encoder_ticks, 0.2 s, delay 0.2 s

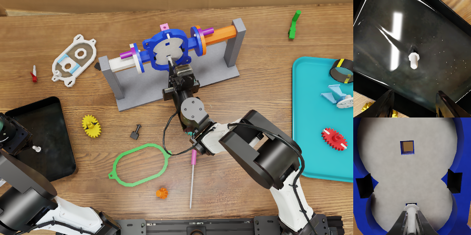R joints 43 127 56 74 28 2, 450 65 161, 96 28 7, 28 -96 -5, 9. L joints 44 105 83 -69 0 -101, 247 482 121, 0 0 -100, 60 80 -1, 39. Camera 30 42 908, 33 2 -94, -2 -100 -2
2536,3491,2683,2892,2361,2065,9,2546,3246,2995,1266,2043,900,39

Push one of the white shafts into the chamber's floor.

2568,3470,2625,2932,2411,2057,0,2546,3246,2995,1266,2043,900,40
